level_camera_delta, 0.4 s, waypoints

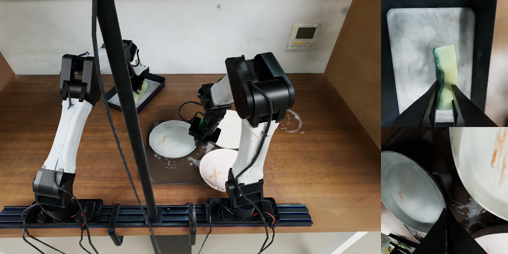R 25 666 582, -31 95 11, 90 33 -30, 2. L -237 652 873, 13 95 27, 89 0 -45, 23. Camera 693, 0 71 71, 100 0 0

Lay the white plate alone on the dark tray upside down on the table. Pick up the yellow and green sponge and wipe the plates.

R503502498500500500498 L499506496498501501477
